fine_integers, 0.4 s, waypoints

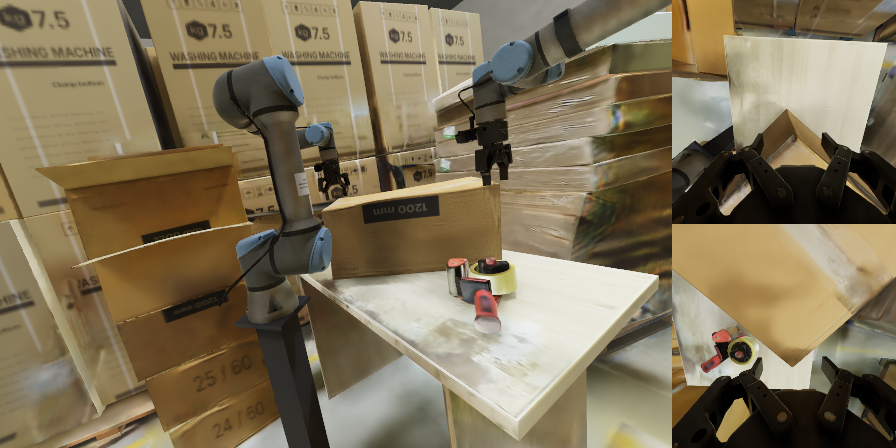R 322 -155 255, 0 0 -100, 81 -59 0, 88. L 507 429 260, 0 0 -100, 80 -59 0, 88. Camera -558 -22 370, 90 40 -19, 37 -91 -19
32186,-15463,25470,27990,14243,-84,8760,50709,42891,25952,28048,14136,56,8760

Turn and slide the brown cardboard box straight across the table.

32672,-14885,22870,28043,14109,-111,8760,50228,42576,23381,28057,14145,14,8760
